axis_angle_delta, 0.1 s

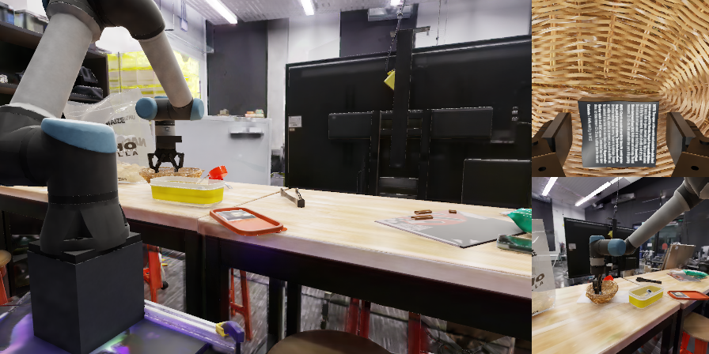R 558 323 56, 0 -1 -100, -81 59 0, 57. Camera -383 -571 211, 89 44 -12, 44 -90 1

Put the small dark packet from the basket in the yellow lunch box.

gripper: 4.5
